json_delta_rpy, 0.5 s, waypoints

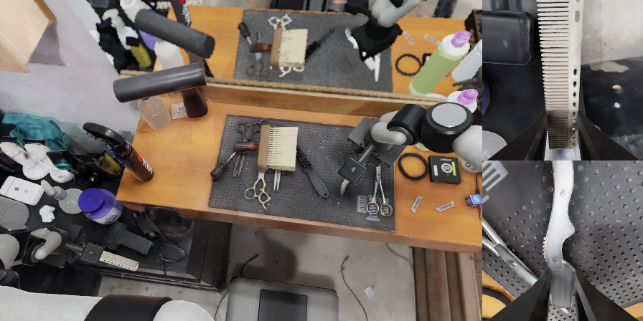R 450 -120 30, 1 -2 -100, 57 82 -1, 20. L 182 582 -121, -1 4 -100, -99 16 1, 27. Camera 125 80 726, 38 11 -92, 13 -99 -7

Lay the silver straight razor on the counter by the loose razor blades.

{"right": {"position": {"x": 4.0, "y": 0.5, "z": 30.0}, "rotation": {"roll": 0.1, "pitch": -1.2, "yaw": 0.9}, "grip": 0.00}, "left": {"position": {"x": 0.3, "y": -0.3, "z": 0.1}, "rotation": {"roll": 0.3, "pitch": 0.1, "yaw": -0.1}, "grip": 0.00}}
